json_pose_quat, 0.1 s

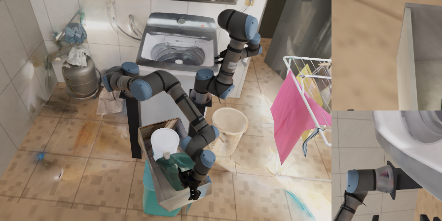R 227 -343 1011, -21 94 -27, 7 -26 -96, 44. L -715 -185 782, -15 25 -96, 89 46 -2, 87. Camera -1357 -90 2103, 69 4 -73, 10 -99 4
{"right": {"position": [0.227, -0.343, 1.011], "rotation": [0.602, -0.791, -0.093, 0.065], "gripper": 0.044}, "left": {"position": [-0.715, -0.185, 0.782], "rotation": [0.131, -0.515, -0.844, -0.067], "gripper": 0.087}}

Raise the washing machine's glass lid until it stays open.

{"right": {"position": [0.228, -0.395, 0.983], "rotation": [0.621, -0.776, -0.052, -0.096], "gripper": 0.043}, "left": {"rotation": [0.130, -0.515, -0.844, -0.067]}}
